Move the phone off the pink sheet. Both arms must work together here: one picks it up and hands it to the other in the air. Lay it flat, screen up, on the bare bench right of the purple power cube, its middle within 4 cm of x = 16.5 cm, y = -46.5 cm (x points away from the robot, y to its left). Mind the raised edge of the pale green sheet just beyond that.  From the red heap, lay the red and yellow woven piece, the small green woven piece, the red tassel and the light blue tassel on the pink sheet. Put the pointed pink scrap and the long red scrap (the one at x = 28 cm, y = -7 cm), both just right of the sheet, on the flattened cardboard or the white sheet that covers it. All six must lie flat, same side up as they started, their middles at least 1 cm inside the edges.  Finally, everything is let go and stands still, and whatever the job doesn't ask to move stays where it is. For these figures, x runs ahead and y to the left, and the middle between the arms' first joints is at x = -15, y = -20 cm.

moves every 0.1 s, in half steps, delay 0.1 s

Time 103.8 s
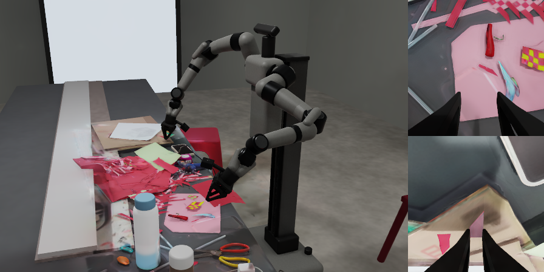C520 R450705795476597507475500403012e510587809 L505683587436576511517500599038e606627633

R494496498
R494496500
R494498500
R496498499
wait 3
R502500501500500500514
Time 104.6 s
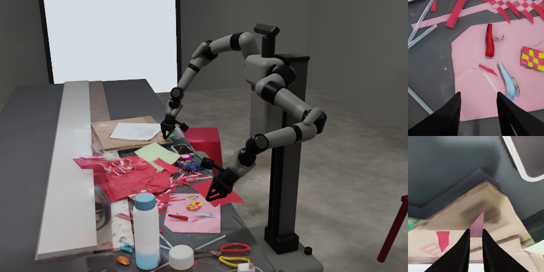C520 R450705795476597507475500403012e510587809 L505683587436576511517500599038e606627633

R502500501500500500514
R502500501500500500510
hold
hold
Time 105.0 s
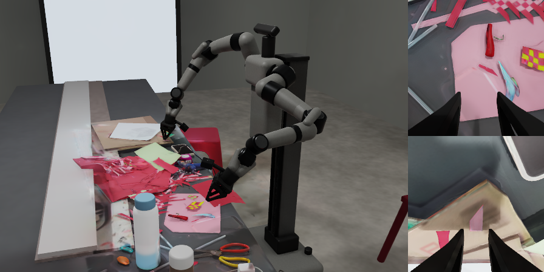C520 R449705795476597507475500403025e510586809 L505683587436576511517500599038e606627633

hold
R502480501
R503460499
R501426498
R502406507
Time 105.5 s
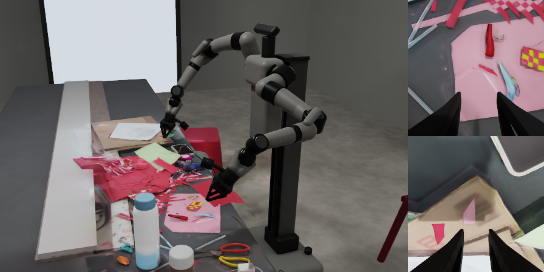C520 R449700793475597505476499403025e512583810 L505683587436576511517500599038e606627633

R502404507
R498410506
R502448505
R504482506
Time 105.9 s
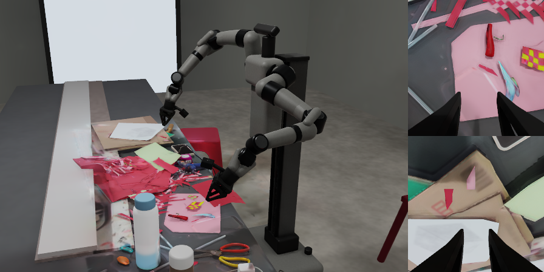C520 R449683793474596505476499403025e518574813 L505683587436576511517500599038e606627633

R507502505
R509504503
R509504505
R506504502
